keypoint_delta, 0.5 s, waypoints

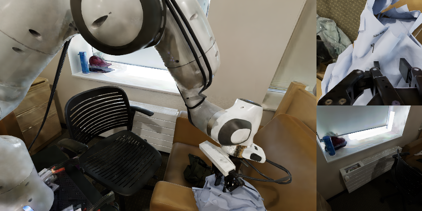R 275 537 367, -5 99 -16, -32 13 94, 37. Camera 526, 3 48 88, 100 -7 0

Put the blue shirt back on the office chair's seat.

R498505498490504535514495466
